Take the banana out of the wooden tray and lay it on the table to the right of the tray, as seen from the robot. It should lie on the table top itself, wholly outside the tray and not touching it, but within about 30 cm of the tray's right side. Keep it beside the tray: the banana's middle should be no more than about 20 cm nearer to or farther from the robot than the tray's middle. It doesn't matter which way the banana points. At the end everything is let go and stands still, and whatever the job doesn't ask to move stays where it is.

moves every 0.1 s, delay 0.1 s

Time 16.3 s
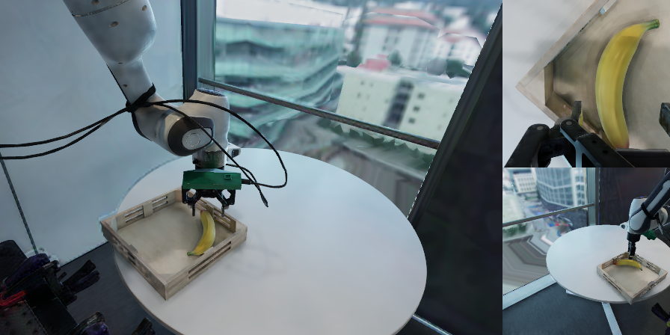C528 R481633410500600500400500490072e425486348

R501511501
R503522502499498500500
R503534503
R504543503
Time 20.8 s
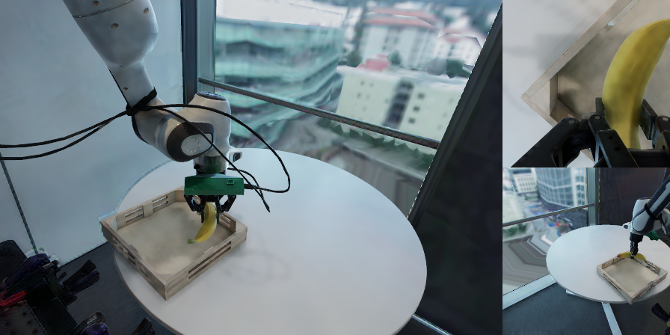C528 R484632405501600502401501489033e426484345

R571496446
R573513452497500502490
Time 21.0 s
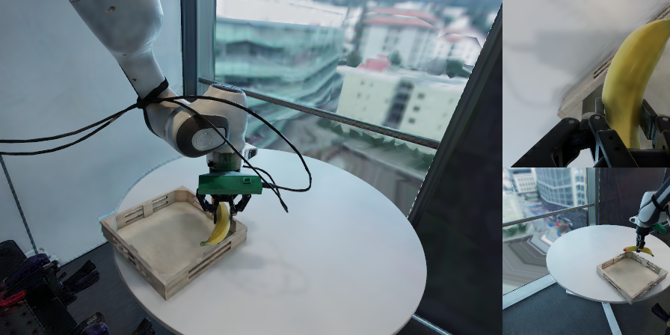C528 R494626396502600502401502489033e428482339

R573528461498499502490
R574539467498499502490
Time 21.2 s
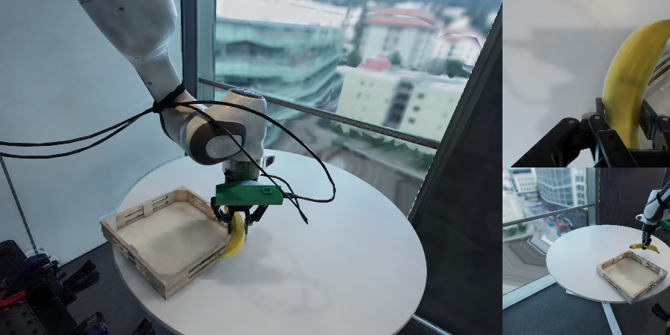C528 R504627387502600501401502489033e432483337

R565548475
R557553481
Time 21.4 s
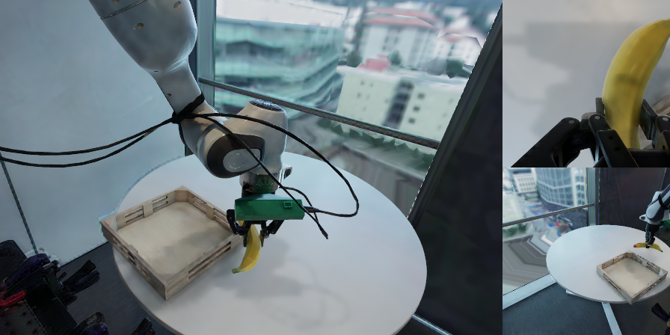C528 R514631381502600501401502489033e438488336

R542550490
R530545498
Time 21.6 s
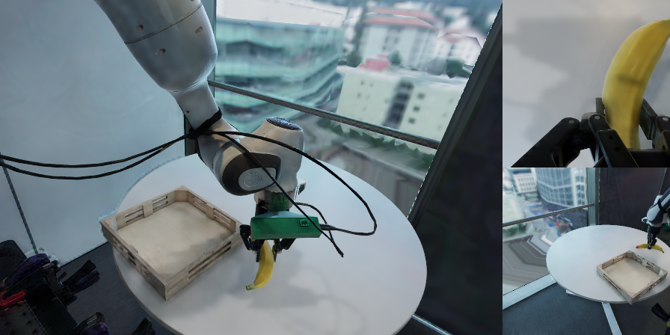C528 R522638376502600500401502489033e444493336

R520535505
R514528508
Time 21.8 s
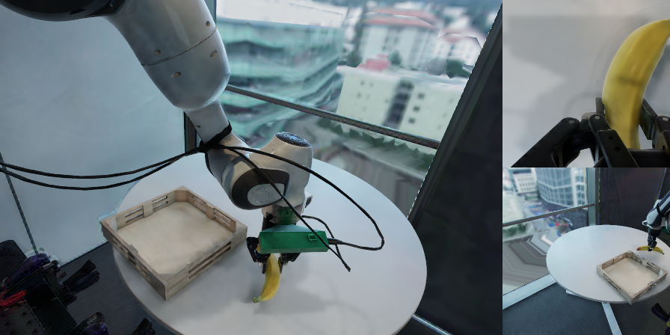C528 R525644374501600499401501489033e448498337

R511520509
R510516508
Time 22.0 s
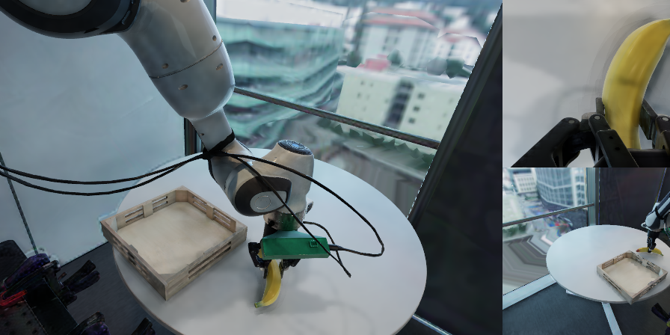C528 R526647374500600499401500488033e449501337

R509511507
R508508506
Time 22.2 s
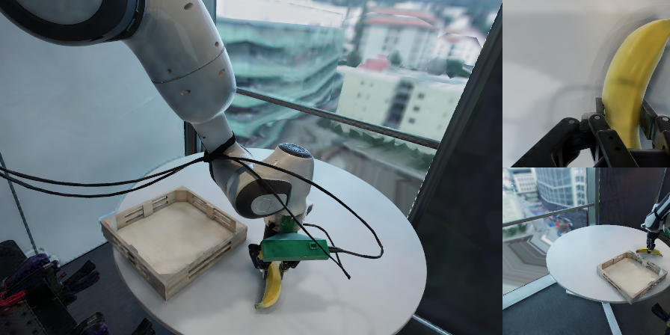C528 R526649374500600499401500488033e450503338

R508506506
R507506506
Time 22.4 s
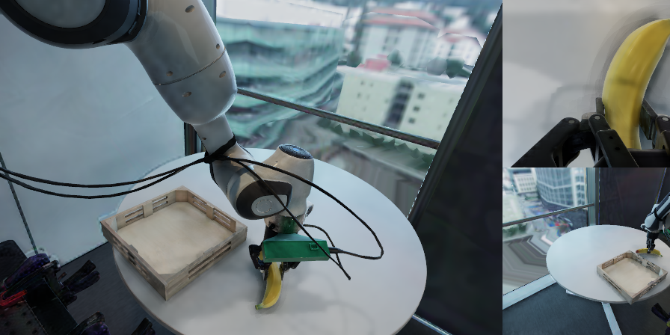C528 R526649374500600499401500488033e450503338

R507506506
R507506506
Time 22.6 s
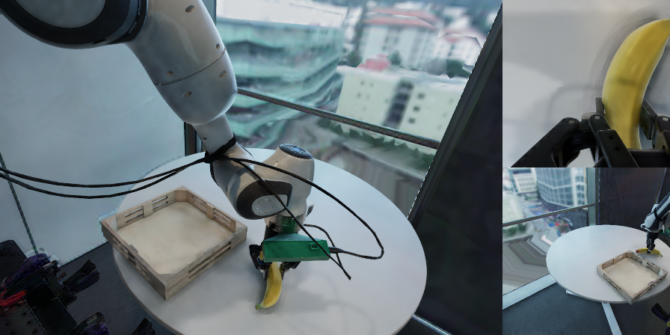C528 R527649375500600499401500488033e450503338

R506506505
R504505503
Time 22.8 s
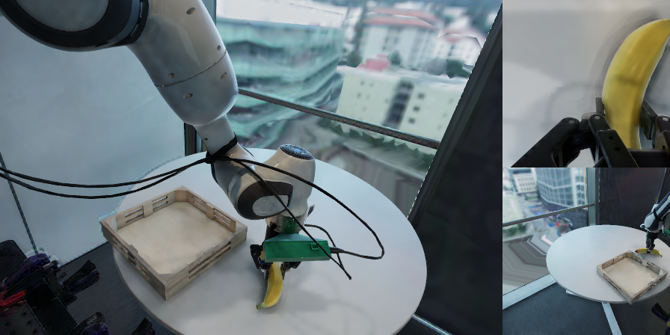C528 R527650375500600499401500488033e451504338

R502503502
hold
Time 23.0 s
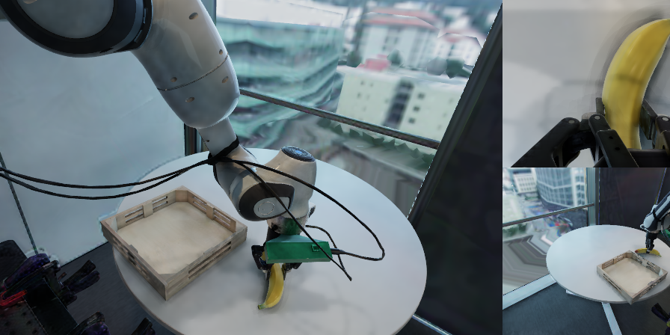C528 R528650376500600500401500489033e451505338

hold
R498500499
